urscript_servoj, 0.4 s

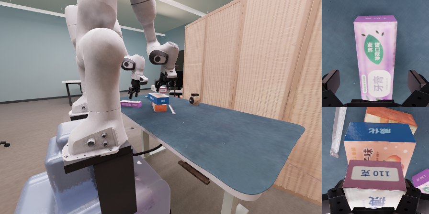R joints 8 8 24 -140 55 156 34, 447 52 153, 8 49 -87, -99 13 -1, 57. L joints -8 -6 7 -166 24 149 -16, 302 265 80, -15 20 -97, -78 -63 -1, 85. Camera -71 -750 291, 52 81 -27, 84 -54 0
servoj([0.1312, 0.1339, 0.4112, -2.4348, 0.9577, 2.7289, 0.5910]) # right
rq_move(84) # right
servoj([-0.1427, -0.1069, 0.1309, -2.8912, 0.4118, 2.5925, -0.2791]) # left
rq_move(1) # left

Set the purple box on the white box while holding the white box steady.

servoj([0.1319, 0.1286, 0.4186, -2.4356, 0.9971, 2.7277, 0.5853]) # right
rq_move(203) # right
servoj([-0.1436, -0.1093, 0.1248, -2.8863, 0.3898, 2.5657, -0.2799]) # left
rq_move(0) # left
